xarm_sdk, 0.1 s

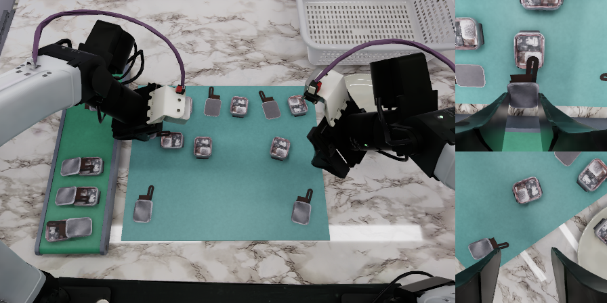R 277 -170 112, 34 53 -78, 84 -55 -1, 59. L 331 162 58, 7 -48 -87, -100 -2 -7, 34. Camera 7 3 704, 40 0 -92, 2 -100 1
right.set_servo_cartesian([276.7, -169.6, 111.7, -179.2, -38.7, 56.2])
right.set_gripper_position(561)
left.set_servo_cartesian([331.4, 162.3, 58.2, -175.5, -28.7, -91.3])
left.set_gripper_position(326)

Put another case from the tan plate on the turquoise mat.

right.set_servo_cartesian([276.8, -169.8, 111.6, -179.2, -38.7, 56.2])
right.set_gripper_position(573)
left.set_servo_cartesian([331.4, 155.6, 56.1, -175.7, -29.8, -91.3])
left.set_gripper_position(223)
